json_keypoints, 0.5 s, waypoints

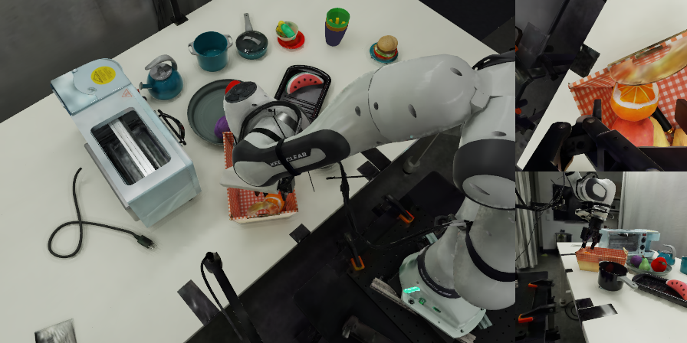R 405 183 115, -30 0 -95, 81 52 -26, 71. Camera 113 469 1059, 35 -29 -89, -65 -76 -1
{"arm": {"points": [441.4, 183.0, 229.9, 368.2, 159.2, 127.1, 442.4, 206.7, 103.7]}}

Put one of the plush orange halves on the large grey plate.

{"arm": {"points": [432.5, 184.3, 186.5, 358.5, 159.2, 84.6, 432.6, 207.8, 60.2]}}
